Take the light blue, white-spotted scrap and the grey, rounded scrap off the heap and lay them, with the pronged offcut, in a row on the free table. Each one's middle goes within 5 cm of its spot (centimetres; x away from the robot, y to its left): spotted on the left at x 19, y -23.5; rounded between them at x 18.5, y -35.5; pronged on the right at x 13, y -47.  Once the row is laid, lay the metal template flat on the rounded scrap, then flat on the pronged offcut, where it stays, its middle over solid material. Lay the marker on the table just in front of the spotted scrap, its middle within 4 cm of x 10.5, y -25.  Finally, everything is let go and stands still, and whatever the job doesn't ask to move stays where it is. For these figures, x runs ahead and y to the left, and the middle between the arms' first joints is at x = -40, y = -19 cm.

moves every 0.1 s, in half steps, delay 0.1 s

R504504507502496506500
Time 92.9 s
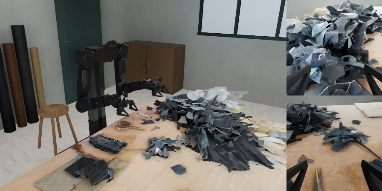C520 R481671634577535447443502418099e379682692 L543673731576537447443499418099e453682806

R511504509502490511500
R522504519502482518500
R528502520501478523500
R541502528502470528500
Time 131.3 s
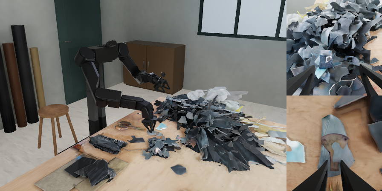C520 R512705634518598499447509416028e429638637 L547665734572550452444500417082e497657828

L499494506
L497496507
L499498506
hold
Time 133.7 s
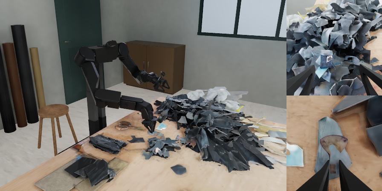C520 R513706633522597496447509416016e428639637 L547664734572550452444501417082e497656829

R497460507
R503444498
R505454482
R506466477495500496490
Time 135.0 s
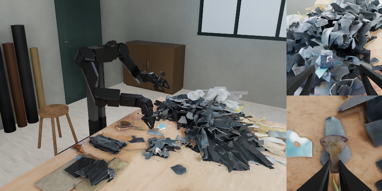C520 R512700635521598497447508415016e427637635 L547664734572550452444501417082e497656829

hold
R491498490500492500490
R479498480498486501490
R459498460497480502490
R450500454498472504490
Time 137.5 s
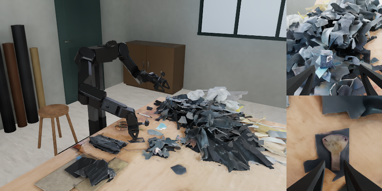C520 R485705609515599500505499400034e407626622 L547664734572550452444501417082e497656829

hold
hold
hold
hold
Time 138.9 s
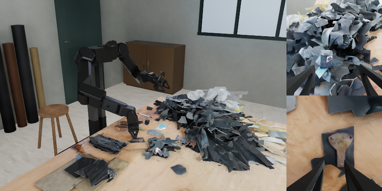C520 R484701613512599500500500400036e406626622 L547664734572550452444501417082e497656829

R529454628498516489500
R527480661499514491500
R531490670500512493500
R536486671502512489500
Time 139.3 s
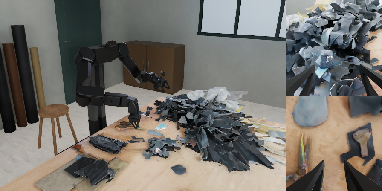C520 R487695632515599494480497402036e405630624 L547664734572550452444501417082e497656829

R530484663500516490500
R524490660500516493500
R528490662500514493500
R527490661503516493500e610516563
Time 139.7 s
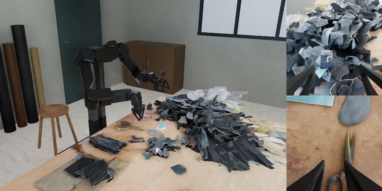C520 R493694661518598490463497407036e418641634 L547664734572550452444501417082e497656829

R525490655501518494500e619500569
R526486639496516493500
R539484633495516489500
R526514610497514495500
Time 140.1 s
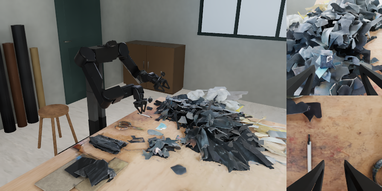C520 R497694691519597488447500415036e438645649 L547664734572550452444501417082e497656829

R523534581495514496500
R513542537496512498500
R491560518502510506500
R498530497
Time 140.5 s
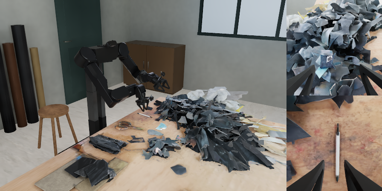C520 R500700707522596485442500418036e447651665 L547664734572550452444501417082e497656829

R502506489
R506496494e507490493
R506494494
R507490493
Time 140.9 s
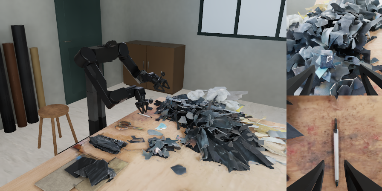C520 R499703707519597485440500420036e444655666 L547664734572550452444501417082e497656829

R510484491497500495500
R506490494
R502494496
hold
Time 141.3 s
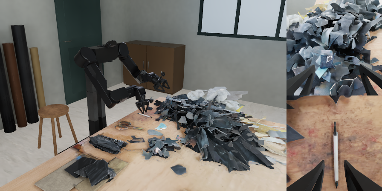C520 R500703706520597484440499420036e445653666 L547664734572550452444501417082e497656829

hold
hold
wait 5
R500510500
R499518498500498500500
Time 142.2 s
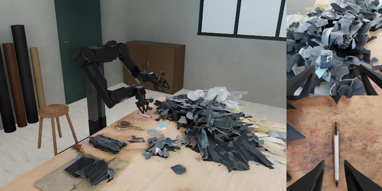C520 R501702706521596484441500420036e445653666 L547664734572550452444501417082e497656829

R492526498
R483534500503500505500
R482534495
R485530488e488508496
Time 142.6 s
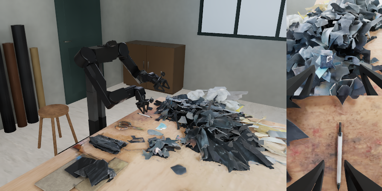C520 R501704707524596485444501417036e443656667 L547664734572550452444501417082e497656829

R488526489e492504496
R494518487
R497514488
R495514489
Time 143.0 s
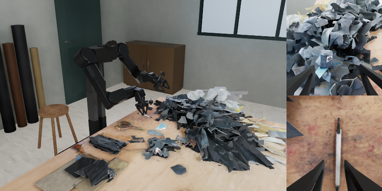C520 R500706707522597486443501418036e442656667 L547664734572550452444501417082e497656829

R495514489
R495514489
R493514490497502502464
R493514490497502502464
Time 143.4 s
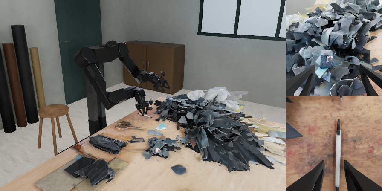C520 R500706707522596486443501418029e442656667 L547664734572550452444501417082e497656829

R493512493499502503478
R495508496499502503493
R492508496499502503493
R495508496498500501493
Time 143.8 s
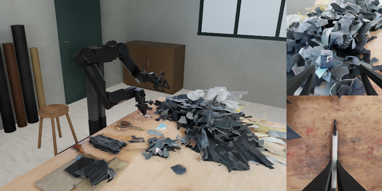C520 R500707706522596485443501418008e442657667 L547664734572550452444501417082e497656829

R495490496
R495472496
R498456497
R507442500
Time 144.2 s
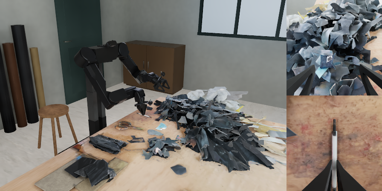C520 R498706705519597484441498419008e443655666 L547664734572550452444501417082e497656829

R517448508500494493494
R513470513503496493493
R507484514
R507484514
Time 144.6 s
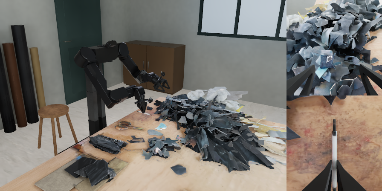C520 R499701704520597483441498419008e445652663 L547664734572550452444501417082e497656829

R508482512
R506482513
R505486511
R506490506
R506492501
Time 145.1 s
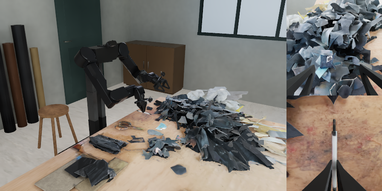C520 R498701705521597484442499419008e445652663 L547664734572550452444501417082e497656829

R504496502
R502498503
R501498502
hold
R506498491501490502494
R508498480501480502494
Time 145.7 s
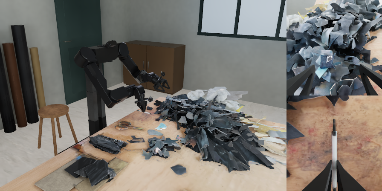C520 R499700705521597485444499417008e445651662 L547664734572550452444501417082e497656829

R510498454499472498494
R504508435498466501494e457484433
R505508422499458503494e454468418
R515498415496448498494
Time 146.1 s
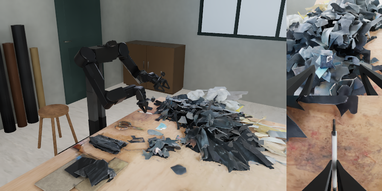C520 R502700700524597493467501406008e440650655 L547664734572550452444501417082e497656829

R522492408498450497494
R518496406497452499494
R519502400496454501494
R522504393493454500494
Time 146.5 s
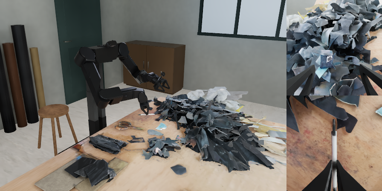C520 R505698690526596504506503400008e433642642 L547664734572550452444501417082e497656829

R521506389494456502494
R520508390494456502494
R515524398492462503494
R511536406492470506494
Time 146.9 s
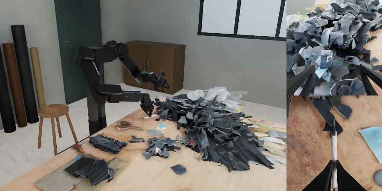C520 R510696676525596515546502411008e431630633 L547664734572550452444501417082e497656829

R503550430494486506494
R501554448493498504494
R498544479
R497536495
